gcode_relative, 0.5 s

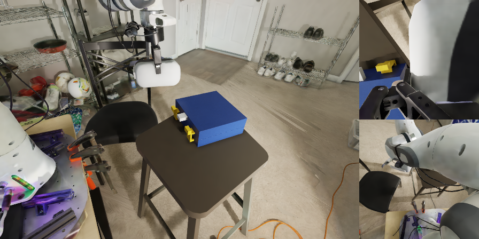R 521 165 118, -1 -12 -99, 34 93 -11, 76. Camera 223 -494 441, 41 65 -64, 86 -52 3

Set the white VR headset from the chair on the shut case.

G91 G1 X25.4 Y-53.0 Z2.4 A0.2 B0.1 C0.0 S36.2
